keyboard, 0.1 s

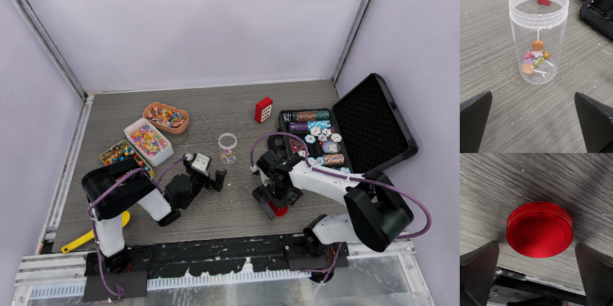R 154 876 337, -6 100 8, 82 0 57, 83. L -73 824 476, 50 10 86, 86 1 -51, 91. Camera 894, -2 84 54, 100 2 0

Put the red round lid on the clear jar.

R> f1 x1
